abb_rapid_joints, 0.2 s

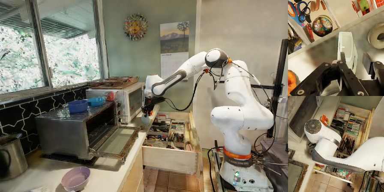R joints 93 -29 -113 -114 -37 134 22, 580 -276 321, 18 -8 -98, 41 91 1, 37. Camera 198 756 737, 35 -91 -22, -93 -35 -4
MoveAbsJ [92.7,-29.2,-113.0,-114.2,-36.9,134.4,21.6], vmax, fine, tool0;
g_MoveTo 36.5;

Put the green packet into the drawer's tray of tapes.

MoveAbsJ [94.7,-29.7,-114.5,-112.6,-37.7,133.9,23.3], vmax, fine, tool0;
g_MoveTo 0.1;
